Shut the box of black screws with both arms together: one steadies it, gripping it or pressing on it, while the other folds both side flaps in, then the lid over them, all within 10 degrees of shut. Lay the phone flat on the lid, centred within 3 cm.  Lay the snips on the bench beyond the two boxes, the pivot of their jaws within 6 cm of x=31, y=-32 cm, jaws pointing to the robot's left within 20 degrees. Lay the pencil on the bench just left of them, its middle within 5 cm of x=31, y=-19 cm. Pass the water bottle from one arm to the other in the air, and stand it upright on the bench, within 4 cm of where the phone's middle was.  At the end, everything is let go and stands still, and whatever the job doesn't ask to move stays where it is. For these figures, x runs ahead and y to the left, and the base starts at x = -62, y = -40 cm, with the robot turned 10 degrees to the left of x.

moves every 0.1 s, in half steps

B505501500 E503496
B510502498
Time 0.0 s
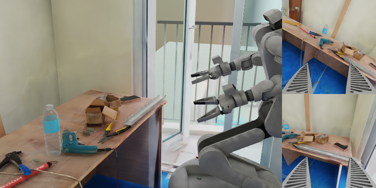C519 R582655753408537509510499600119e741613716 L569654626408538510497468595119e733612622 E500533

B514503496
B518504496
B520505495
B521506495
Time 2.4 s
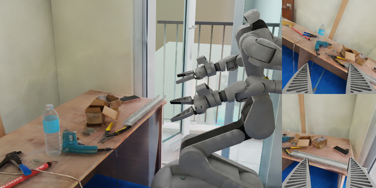C519 R558655754408537515515499599119e715613707 L538654627409538515502468595119e702612614 E500533

B521506495
B521506494
B521506495
B521506495
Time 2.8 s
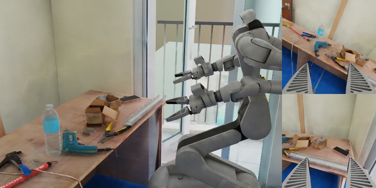C519 R555655754409537516516499599119e711613706 L533654628409538516503468595119e697612613 E500533

B522506495
B522506495
B522506495
B521506495
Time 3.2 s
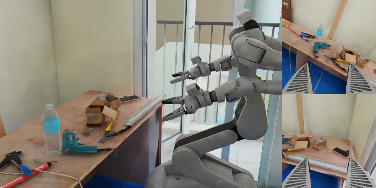C519 R550655754409537517517499598119e706613705 L527654628409538517504468594119e691612611 E500533

B521506495
B521506494
B521506495
B521506495
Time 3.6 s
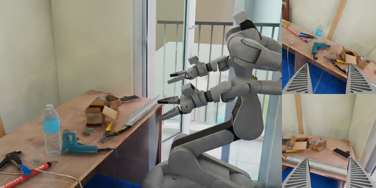C519 R546655754409537518519499598119e701613703 L522654629409538518505468594119e685612610 E500533

B521506495
B521506495
B521507495
B521507495
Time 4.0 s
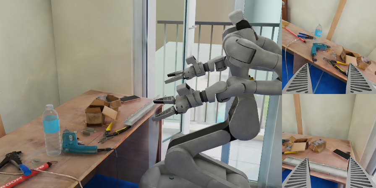C519 R542655755409537519520499598119e697613702 L516654629409538519506468594119e680612609 E500533

B521507495
B521506494
B521506495
B521506495
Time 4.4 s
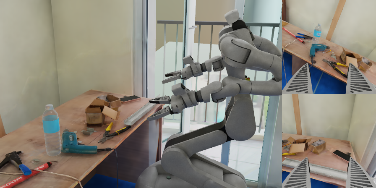C519 R538655755409537520521499598119e692613701 L511654630410538520507468594119e674612608 E500533

B521506495
B521506495
B522506495
B522506495
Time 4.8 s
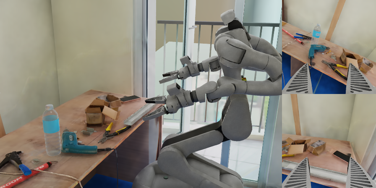C519 R534655755409537520522499598119e687613700 L506654630410538521508468594119e668612607 E500533

B522506495
B521506495
B521506495
B521506495
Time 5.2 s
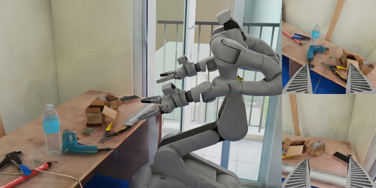C519 R530655756410537521522499597119e683613699 L501654631410538522509468594119e663612606 E500533

B521506495
B521506495
B521506495
B521506495
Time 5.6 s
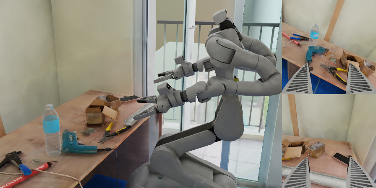C519 R526655756410537522524499597119e678613697 L495654632410538523510468594119e657612605 E500533

B521507495
B521507494
B521507494
B521506495
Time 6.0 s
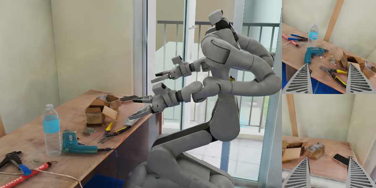C519 R522655757410537523525499597119e673613696 L489654633410538524511468594119e651612604 E500533

B521506495
B521506495
B521506495
B521506495
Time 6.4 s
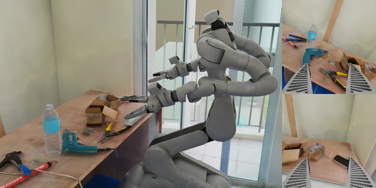C519 R517655758410537524526499597119e669613695 L484654634411538525512468594119e646612603 E500533

B521506495
B521506495
B521506495
B521506495
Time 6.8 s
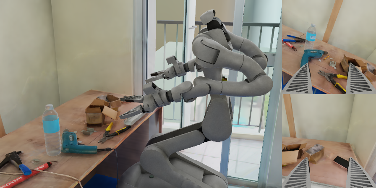C519 R514655758411537525526499596119e664613695 L479654635411538525513468594119e641612603 E500533

B521506495
B521507495
B521507495
B521507495
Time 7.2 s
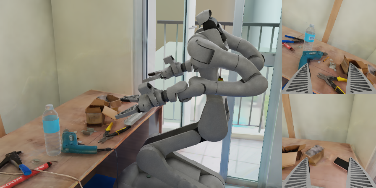C519 R509655759411537526528499596119e659613694 L473654636411538526514468594119e634612602 E500533

B521506495
B521506495
B521506495
B521506495
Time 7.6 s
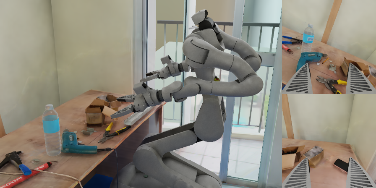C519 R505655759411537527529499596119e654613693 L468654637411538527515468593119e629612602 E500533

B521506494
B521506495
B521506495
B516505496
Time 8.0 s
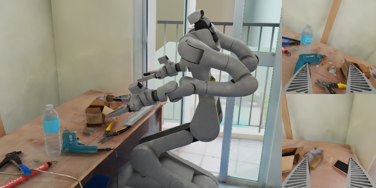C519 R501655760411537528530499596119e650613692 L463654638412538528516468593119e623612601 E500533

B511504498
B507503499
hold
hold
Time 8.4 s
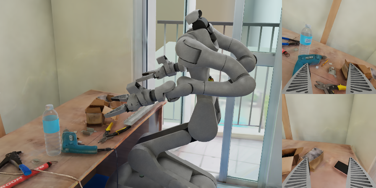C519 R500655761412537528530499595119e648614693 L461654638412538528516468593119e621612601 E500533

hold
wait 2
R477504495501486497491 L492508513496514501500
R455508489502474493491 L484516524495526504500
R426508485505458490478 L474522544494544506500e425564402
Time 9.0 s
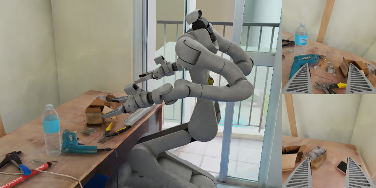C519 R496657759411540520521498598109e645621698 L460655640414538535524470592119e618616597 E500533

R405506478505446490483 L467526554490554509500e394570376
R395504481507442489475 L462528560487560511500
R395500485508442491484 L462528558487560511500
R394498489510444491475 L461528554487558511500
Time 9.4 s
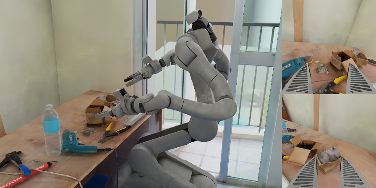C519 R479661752414548484480497598073e624645735 L455662651432537563560479577119e595628574 E500533

R395500493510444491484 L459526551487558511500
R396504482509442489476 L456526547487558512500
R397502486509442489484 L456526545487558512500
R396498491510442491475 L454526542485558513500
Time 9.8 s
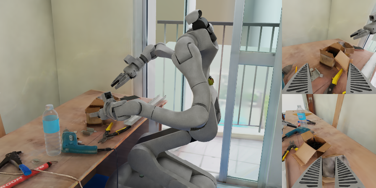C519 R458666746436557449437499578033e590639770 L450671664466540585590488541119e557630561 E500533

R393492500510444493483 L449522539485556513500
R396482510509450495480 L442528541486552515500
R396476510509454495489e305420520 L432534544488548514500
R411470505506466498488e341426502 L430538543492532513500e349472546
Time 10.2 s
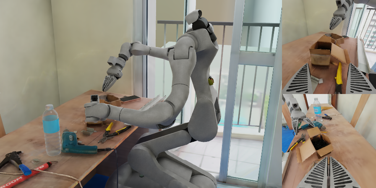C519 R445670743460563433416503554005e560628778 L446681673495546589600494508119e526627563 E500533

R426466511505476503495e382424504 L425536541495518512500e383478547
R456476508503488503500 L439532527498506507500
R478474509 L451522524
R496488499 L476512516
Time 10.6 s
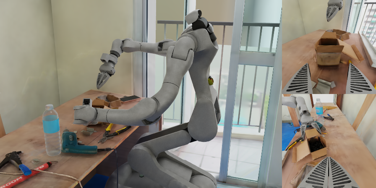C519 R435666745466564431411501545000e545619779 L436689680500548588600498500119e510625572 E500533

R501498496e503488510 L489500506e486490502
R503498495e503488510 L494498500e492488496
R500498506 L491496497
L491494499
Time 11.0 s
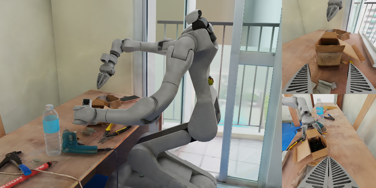C519 R436666744467564431410502544000e545618780 L435690681501548588600499500119e508624572 E500533

L494496500
L496498499
hold
hold
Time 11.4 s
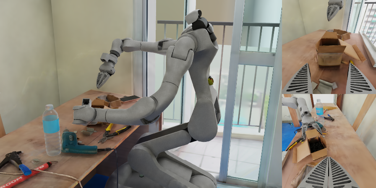C519 R435665745466564431411501545000e545618780 L435689681500548588600499500119e508624572 E500533

R502504499
hold
hold
hold
R498514494500500500505 L503508522501502502500
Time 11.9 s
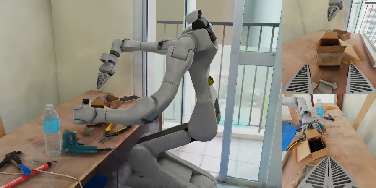C519 R435666745466564431411501545000e545618780 L435690681500548588600499500119e508625572 E500533

R496526489 L505518542
R495544478 L505522549
R494558475e500508494 L502522546e479502521
R494558475e501504496 L501520535e478496517
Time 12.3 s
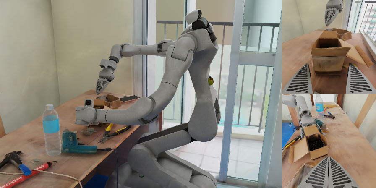C519 R434676740467564431410502545000e545620778 L436694691501547588600499500119e506626576 E500533

R489536485 L495510523
R490524488 L495506518
R495524485 L501508516
R501518491 L500506508500502500495
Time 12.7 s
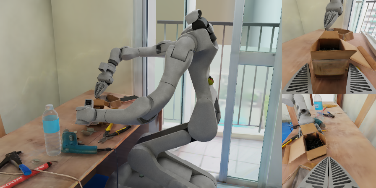C519 R432679738466564431411501545000e544620777 L435695694500547588600500500118e504626578 E500533

R503512495e506498505 L501504502500502500495e492494502
R504508499e506496506 L502504499500502500490
R497496503 L497500499500500500490
R498496501 L500500500500500500490
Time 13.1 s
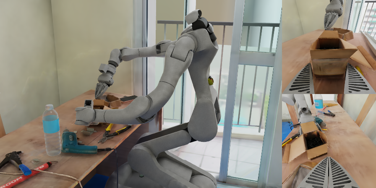C519 R433681738467564431411502545000e544620778 L436696694501547588600499499104e503626578 E500533

L500500500500500500490
L500500500500500500490
L500500500500500500490
L500500500500500500495
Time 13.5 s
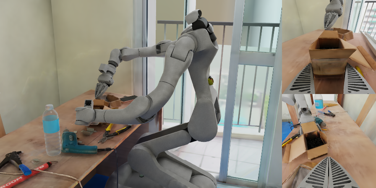C519 R433681738467564431410502544000e544620778 L436696694501547588600499499101e503626578 E500533

L500500500500500500495
L500500500500500500495
L500500500500500500505
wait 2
R494516494500502500500
R490534482500504500500
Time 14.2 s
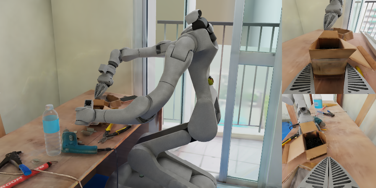C519 R432683737466564431411501546000e544621777 L436696694501547588600499499101e503626578 E500533

R494528462
R503516449500502500500
R515490449500508500500
R526466456497516499500
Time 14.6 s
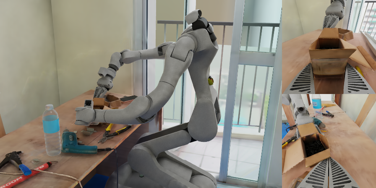C519 R432683728462563433414501550000e550623778 L436696694501547588600499499101e503626578 E500533

R529450459496530501500
R536454455496542501500
R544482446497548499500
R541506445499550498500
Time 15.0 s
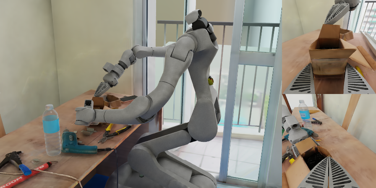C519 R435672719440560447434500575000e566625783 L436696694501547588600499499101e503626578 E500533

R535516459499530496500
R529524457499524496500
R512522458498534501500
R515532453496526501500
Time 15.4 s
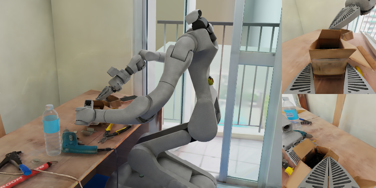C519 R438676713430560462451499587000e572633777 L436696694501547588600499499101e503626579 E500533

R516544459496514499500e518536463
R508536479497506499500e511518482
R509532482
R504520492
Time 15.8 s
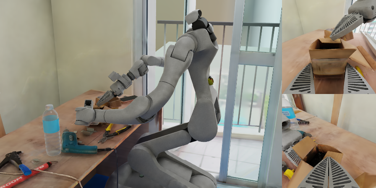C519 R439682710427559466458501591000e575638772 L436696694501547588600499499101e503626579 E500533

R506514492
R519486481500508500500
R535464472499516503500
R539452458495520506500
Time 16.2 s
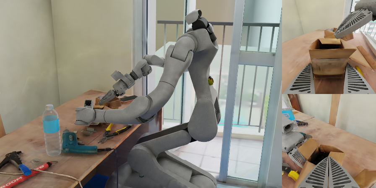C519 R443678707424558472465500594000e577641768 L436696694501547588600499499101e503626579 E500533

R539460452495520506500
R541474424495520504500
R541484405497520503500e520562376
R537500379494512502500
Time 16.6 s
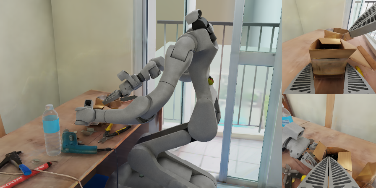C519 R449673697419556483479499598000e581650754 L436696694501547588600499499101e503626579 E500533

R521500380495510504500
R498504406496506501500e502524386
R478504425e492514402
R462510453
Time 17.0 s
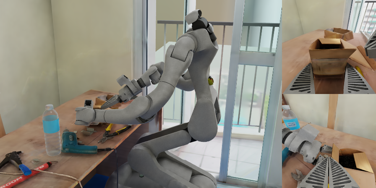C519 R448674678417555487485501599000e580656732 L436696694501547588600499499101e503626579 E500533

R449508472
R456500506
R467494527e489498497
R480494563e505500517
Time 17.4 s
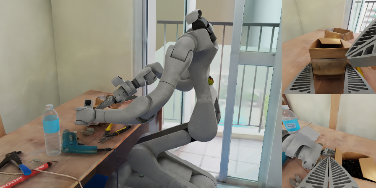C519 R441674678418554483482503598000e576655731 L435696694501547588600500499101e503626579 E500533

R488500590
R495516596
R503526570 L504500501
R501532550
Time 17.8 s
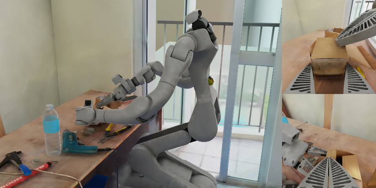C519 R441677693418555485483502599000e579654739 L435696694501547588600500499100e503626579 E500533

R498536534
R496532522
R498524513
R501514504
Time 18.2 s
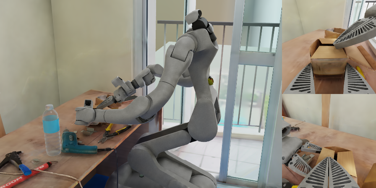C519 R440682698417554486484502599000e582654744 L435696694501547588600500499100e503626578 E500533

R503508497
R523488501501492502500
R547470508501486504500
R566462530500484506500
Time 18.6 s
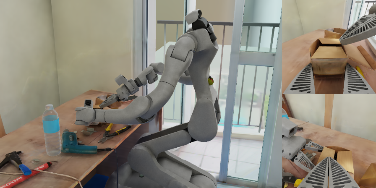C519 R446678699417552480478502598000e588651750 L435696694501547588600500499100e503626578 E500533

R582464533499484504500
R599492542499484504500e619436578
R607514546499484504500
R611534545501486502500
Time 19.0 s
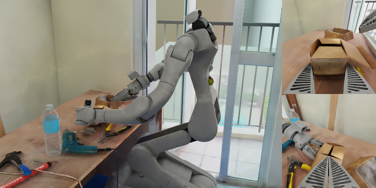C519 R463674708417547471468501595000e610638765 L435696694501547588600500499100e503626578 E500533

R607536540500486500500
R586534527499488498500
R566532517499492498500
R534518508
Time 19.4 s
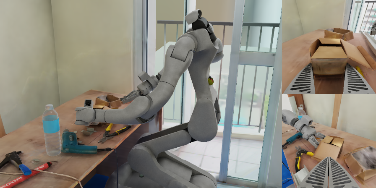C519 R476678714418547466462502592000e625623771 L435696694501547588600500499100e503626578 E500533

R514510504
hold
R497496505
R495496504
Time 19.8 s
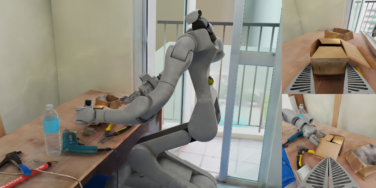C519 R479680714419547465462503592000e627621770 L435696694501547588600500499100e503626578 E500533

R495496504
R497496503
R499496503
hold
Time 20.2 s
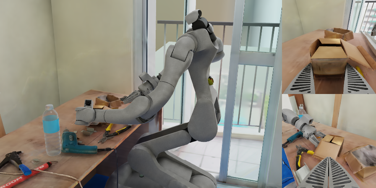C519 R478679714419547465462502592000e627621770 L435696694501547588600500499100e503626578 E500533

hold
hold
R505532503
R510562505
R514584498
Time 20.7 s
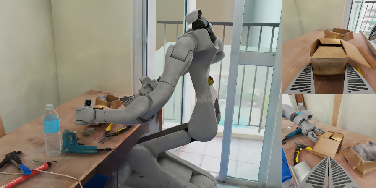C519 R479684716418547466461500592000e627622769 L435696694501547588600500499100e503626578 E500533

R506582500497498499500
R479570492
R453556483
R430528478
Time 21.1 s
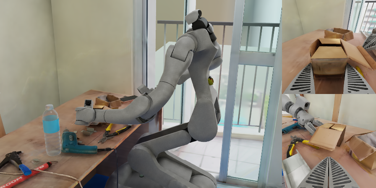C519 R476699715419547465460501592000e623630765 L435696694501547588600500499100e503626578 E500533

R423512476
R446488475
R472474477499500498500
R499446471499502496500e498504494
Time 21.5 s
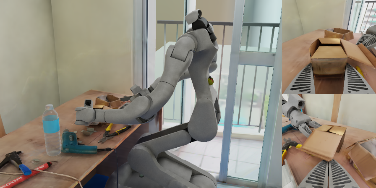C519 R465697712419548466461500592000e614638762 L435696694501547588600499499100e503626578 E500533

R511416467e510498497
R500402475499506496500
R489402472500506492500
R462402474502506493500
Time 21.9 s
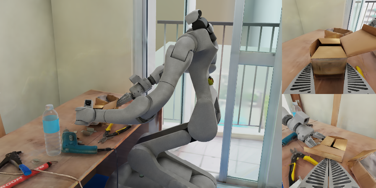C519 R464679707420552469465502594000e609641761 L435696694501547588600499499100e503626578 E500533

R443408480503506495500
R421428477503504495500
R409446470503502495500
R403478472500500494500
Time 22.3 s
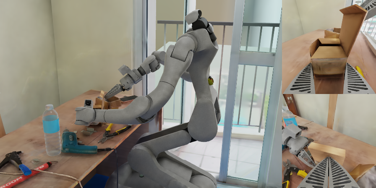C519 R448668706421556475470500595000e583650753 L435696694501547588600499499100e503626578 E500533

R404504474498498494500
R420532479e423486514
R434548485501498497500e451482524
R458554492
